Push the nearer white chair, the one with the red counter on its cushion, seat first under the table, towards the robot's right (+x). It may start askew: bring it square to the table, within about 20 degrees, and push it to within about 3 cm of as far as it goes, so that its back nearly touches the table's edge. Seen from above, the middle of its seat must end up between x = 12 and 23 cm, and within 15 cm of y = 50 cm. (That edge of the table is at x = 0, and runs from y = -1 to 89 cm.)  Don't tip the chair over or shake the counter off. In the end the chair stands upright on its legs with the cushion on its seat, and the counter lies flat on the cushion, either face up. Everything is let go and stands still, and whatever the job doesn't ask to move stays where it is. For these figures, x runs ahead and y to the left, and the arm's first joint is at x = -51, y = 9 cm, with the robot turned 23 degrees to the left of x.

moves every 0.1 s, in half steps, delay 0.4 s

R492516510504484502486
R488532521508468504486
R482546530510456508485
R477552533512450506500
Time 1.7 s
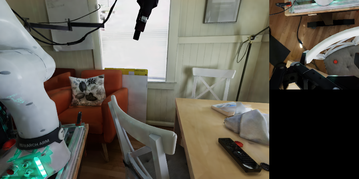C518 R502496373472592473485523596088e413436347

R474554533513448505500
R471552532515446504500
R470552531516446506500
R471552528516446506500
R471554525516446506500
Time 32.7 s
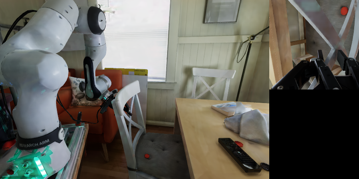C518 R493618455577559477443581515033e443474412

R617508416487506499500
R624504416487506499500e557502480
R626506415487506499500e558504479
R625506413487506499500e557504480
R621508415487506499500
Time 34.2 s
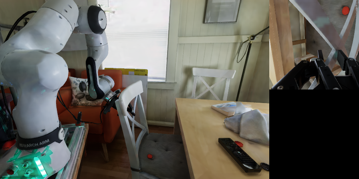C518 R498618454578559477443581515033e443474412

R615516410486506505500
R609512412487506502500e561504479
R621512411487506502500e564506477
R613510414487506502500
R612508419487506499500
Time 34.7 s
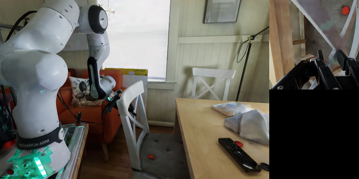C518 R500618454577560477442580514033e445474411

R616506419486504498500e552506481
R615506420486504498500
R622502420486504498500e554506479
R624504419486502498500e557508480
R624504419486504498500e557508480
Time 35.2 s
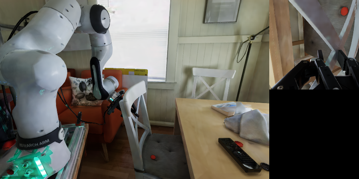C518 R505619452576561477441579514033e448474410

R620504421486504498500
R628504418486504498500e557508480
R626504419486504498500e557508480
R622502420486504498500e554508479
R620504421486504498500
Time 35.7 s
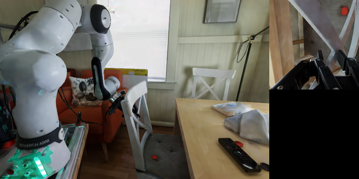C518 R507619452576561478440579514033e449474410

R619504419486504498500e552508481
R619504419486504498500e552508481
R618504420486504498500
R618504420486506498500e551508482
R628504418486504498500
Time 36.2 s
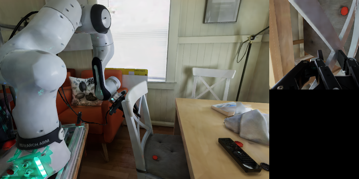C518 R507619451576561478440579514033e449474410

R630504417486504498500e558510479
R626506419487504499500e558510479
R624504419486506498500e557510480
R620504421486506498500
R625506417486504500500e560510478
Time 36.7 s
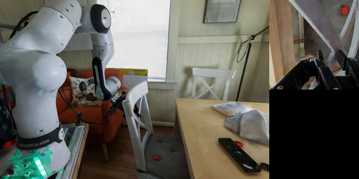C518 R508619451576561479440579513033e449474410

R620508421486504500500e560510478
R619506419487506499500e560510478
R615508420488506501500
R622510417487506502500e564510477
R618512418488506504500e566510476
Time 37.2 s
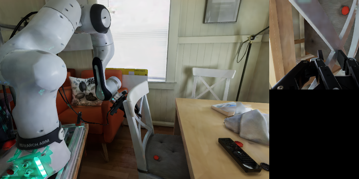C518 R509618451577560479441580513033e449474410

R615512420488504504500
R618510420487506502500
R620506424486504498500e557512480
R631506423487502499500e560514478
R636506419487502499500e563514478
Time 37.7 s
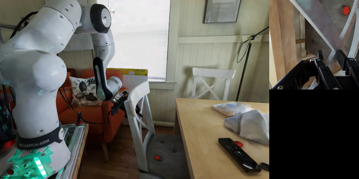C518 R512618450577560479441580513033e449474410

R632508420487504499500e563514478
R629508420487504499500
R637510417486502500500e566514476
R630514421486502505500e569514474
R626510422488504501500
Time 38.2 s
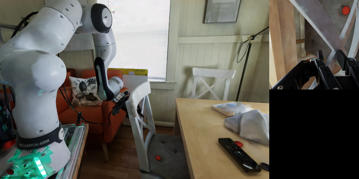C518 R512618450577560479441580513033e451474409

R625506427487502499500e558516479
R623506429487502499500e558516479
R625506425486504498500e560516478
R621508428487504499500
R622506427489504498500
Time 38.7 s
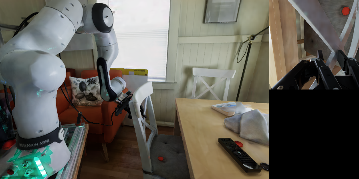C518 R517619449577561479440579513033e452474409

R626504432488502496500e553518482
R624504433488502496500
R633502429488502496500e557520480
R630502431488502496500e557520480
R623502431488504494500e553518482
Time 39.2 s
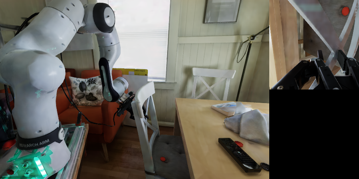C518 R521619447576562480440579512033e454474408

R634502431488502494500
R627498433488504494500e552518481
R628500432488504494500e555520481
R627502433489504495500
R629502430489504495500e555520481
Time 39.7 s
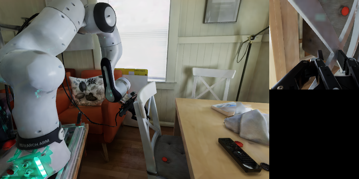C518 R523619447576562480439578511033e455474407

R624502433488502496500e557520480
R635502428487502495500e560522478
R632504430489502495500
R630502428489504495500e558522479
R627504431489504495500e558522479
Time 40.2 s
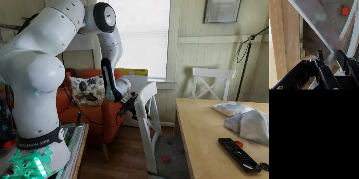C518 R524619447576562480439579511033e455475407

R630502431488504494500
R634500431488502494500e557524480
R631500433488502494500e557524480
R634500431487502495500e558522479
R631502433488502496500
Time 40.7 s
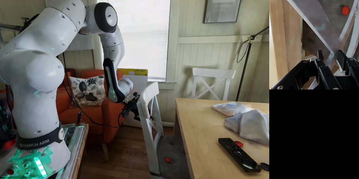C518 R528619446576562481439578511033e457475407

R636502429488502496500e562522476
R628504432489502498500e562522476
R636502429488502496500e563524475
R634504431488502496500
R629502430487504495500e560524478
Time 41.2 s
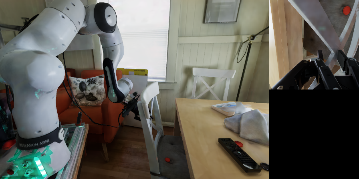C518 R528619446577561481440579511033e456475407

R627502431489504495500e560524478
R630504428488504496500e562524476
R630506428488504496500e563524475
R626508429487504499500
R628506428489504498500
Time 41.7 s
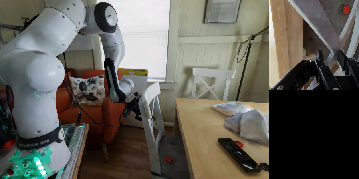C518 R530619446577561482440579510033e457475407

R624506430488504496500e557524477
R635506428488502496500e562526476
R632504427487502495500e560526478
R631504426488504496500e560526478
R628506428488504496500
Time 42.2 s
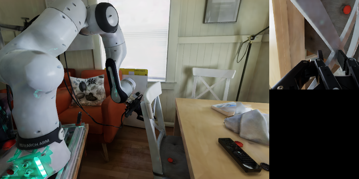C518 R533619445577561482439579510033e458475406

R628506425488504496500e560526478
R625506427488504496500e560526478
R624506426488504496500e560526478
R622508427488504496500
R630506424489504495500e560526478
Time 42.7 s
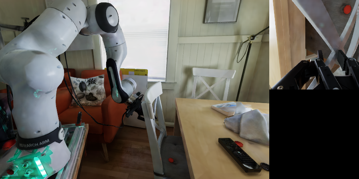C518 R534619446577561482439579509033e459476406

R627506426489504495500e560526478
R627504426488504494500e557526477
R625506427489504495500
R630504424488504494500e557528477
R629504427488504494500e557528477
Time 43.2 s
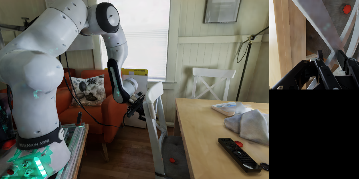C518 R535619445577562483439579509033e460476406

R631506423488504496500e559528476
R628508425488504496500
R624506426488504496500e556526478
R622506427488504496500e556526478
R630506424487504495500e559528476
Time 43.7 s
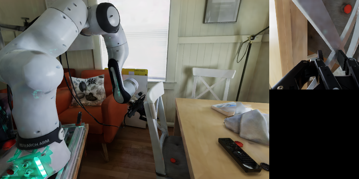C518 R537619445577561483439579509033e460476406

R628506425488504496500
R631506423488502496500e560528475
R629508422488504496500e562528474
R627508423488504496500
R630506424488504496500
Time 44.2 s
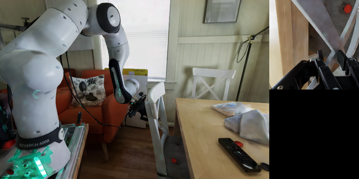C518 R538619445577561483439579509033e461476405

R625506425487504495500e556528478
R624508426488504496500e556528478
R625506425488504494500
R622504430489502495500
R632504427488500494500e556532475
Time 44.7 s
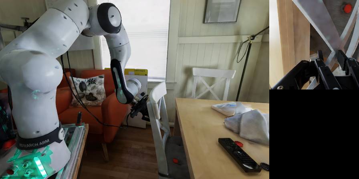C518 R541619444577562484439579509033e462477405

R629504430488500494500
R628504428488502494500e556530475
R626504429488502494500e556530475
R625504427488502494500e556530475
R623504429489502495500
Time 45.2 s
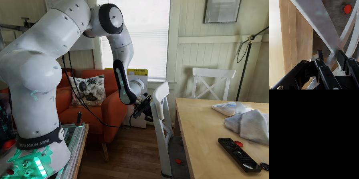C518 R545619443577562483439578509033e464478404

R634504426488502494500e558532474
R633504424488502494500e558532474
R632504427489502495500
R631504426488502496500e558532474
R630506424488502496500e559532473
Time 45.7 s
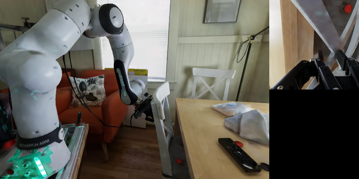C518 R546619443577562484439579508033e464478404

R628506425488502496500
R631506423488502496500e559532473
R627508426489502498500e561530472
R630510421487500499500e564530470
R625512425488500501500
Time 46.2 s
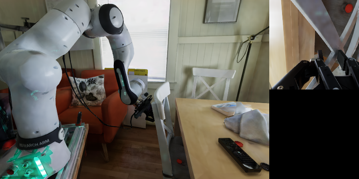C518 R547619443578561484440579509033e464478404

R625510420488502501500e561530469
R623512421488502501500e561528469
R619512422488502501500
R623510421489502498500
R620508424488502496500e553532475
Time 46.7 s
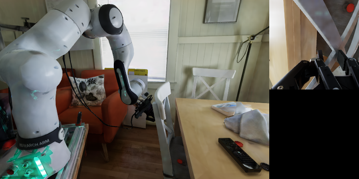C518 R548618444579560484441580508033e464478404

R619508426489502495500e553532475
R621508425489502495500
R624506426488502494500e554534477
R622508427488502494500e553534475
R624506426488502494500e553534475
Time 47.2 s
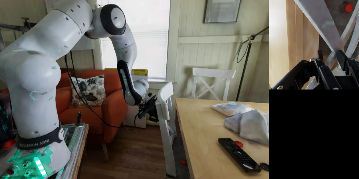C518 R552619442577562485439579508033e467479403

R621506428488502494500
R621506425488502494500e553534475
R622506427488502494500e555534474
R619506426488502494500e553534475
R624506426488502494500
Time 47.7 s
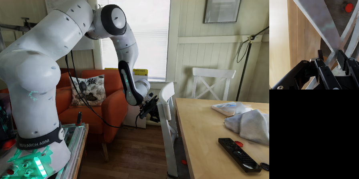C518 R554619442577562485438578507033e468479403

R621506425488502494500e553534475
R624506426488502494500e555536474
R619506426488502494500
R617506426488502494500e552534473
R615506427488502494500e550534474
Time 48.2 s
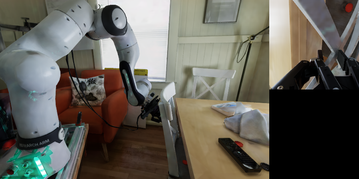C518 R556619441577562486438578507033e469480402

R611504428487502492500e549532476
R611504428487502492500e549532476
R500500500500500500500
hold
hold
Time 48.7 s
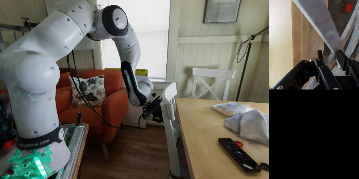C518 R558619441577562486438578507033e469480402

hold
hold
Re497500502
Re495500503
hold
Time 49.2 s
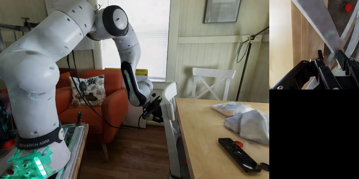C518 R558619441577562486438578508033e470480401

R486498500500496500500
R471498503500492500500
R445496505499488498511
R423494505498486497511
R423494505499488498509
R419490506500490497540
R414492509503490500540
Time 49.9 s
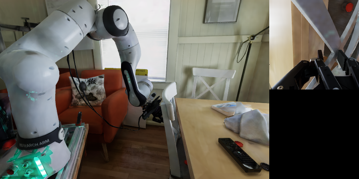C518 R558619441578561486439579507034e470480401

R419490503502490499540
R435484494500494497531
R455482488500498497522
R464482486502498499512
R468482488
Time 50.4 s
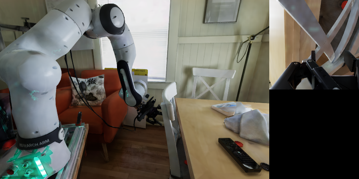C518 R548620443580560492440580501061e466478403

R466484490502498499500
R463484489
R462486490500498497500
R463486492
R470486492
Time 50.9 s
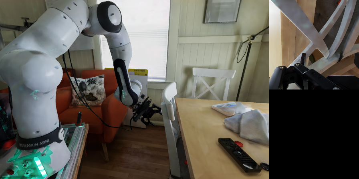C518 R542619443580559495441580499088e463476404

R475486493
R481484491
R484486491
R484486491
R484486491
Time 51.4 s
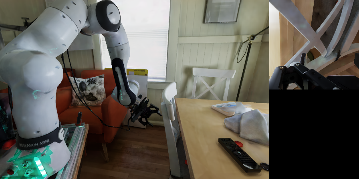C518 R539619443581559496441581497088e461475404

R485488493
R489490495
R493494497
hold
hold
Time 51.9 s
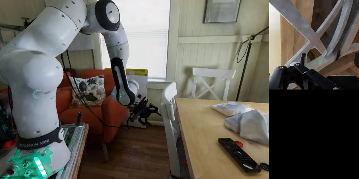C518 R538618442581559496441581498088e461474404

R503504498
R503504498
R503504498
R503504500
R501504502
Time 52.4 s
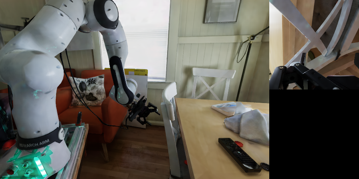C518 R536617442581558497442581498088e459472403

R501504502
R501504502
R501504502
R501504502
R501504502
R500504503
R500504503
R500504503
R501504502
R501504502
R501504502
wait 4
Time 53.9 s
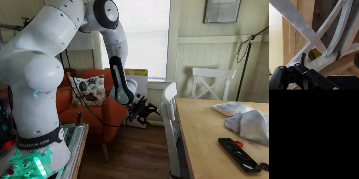C518 R537617441581558496442581498088e459473404

hold
hold
hold
hold
hold
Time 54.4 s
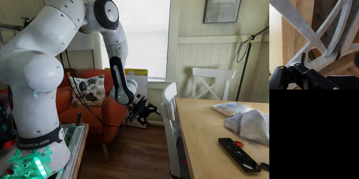C518 R537618442581558496442581498088e459473404

hold
hold
hold
hold
hold
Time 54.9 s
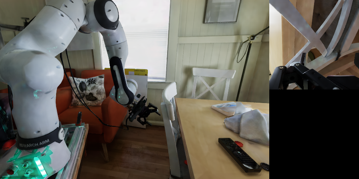C518 R537618442581558496442581498088e459473404

hold
hold
hold
hold
hold
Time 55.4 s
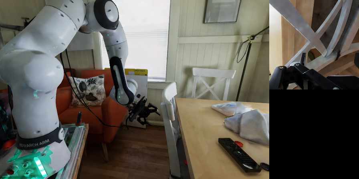C518 R537618442581558496442581498088e459473404

done
